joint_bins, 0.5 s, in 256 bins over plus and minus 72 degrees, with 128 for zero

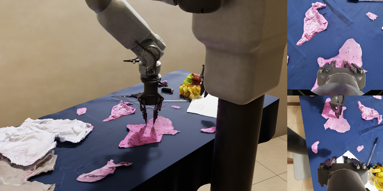R joints 43 6 -114 131 41 -35 -21, 256 -188 91, 9 37 -93, 97 -25 0, 23. L joints -32 -73 107 -106 -136 23 -41, 324 40 24, 7 -5 -100, -64 -76 -1, 27. Camera -498 880 625, 66 -65 -39, -70 -71 0

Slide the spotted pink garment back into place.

128 128 128 128 128 128 128 63 129 122 125 138 125 133 130 79
